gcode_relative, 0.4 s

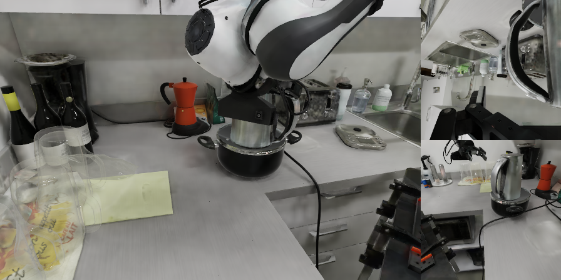R 515 50 311, -6 -87 -49, 99 -1 -10, 88. Camera 254 653 509, 56 -69 -47, -77 -64 2

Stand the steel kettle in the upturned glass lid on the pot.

M2
